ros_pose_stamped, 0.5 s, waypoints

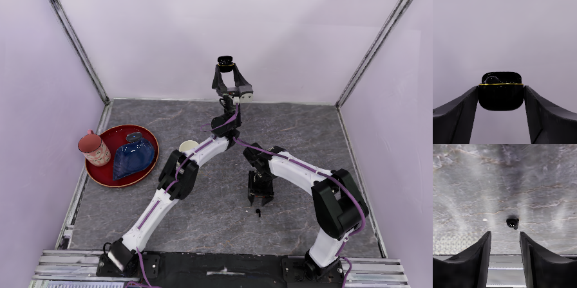R 223 -131 45, -5 3 -100, -7 -100 -3, 34. L 568 -3 370, 63 9 77, 28 -95 -11, 54. Camera -101 24 939, 54 0 -84, 2 -100 1
right_pose: {position: {x: 0.2228, y: -0.1308, z: 0.0453}, orientation: {x: -0.999, y: 0.037, z: 0.027, w: 0.014}}
right_gripper: {position: 0.0344}
left_pose: {position: {x: 0.5682, y: -0.0031, z: 0.3701}, orientation: {x: -0.339, y: 0.005, z: -0.928, w: 0.153}}
left_gripper: {position: 0.0542}

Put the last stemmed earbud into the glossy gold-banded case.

right_pose: {position: {x: 0.2111, y: -0.1372, z: 0.0416}, orientation: {x: -0.998, y: 0.036, z: 0.047, w: 0.005}}
right_gripper: {position: 0.0352}
left_gripper: {position: 0.0309}
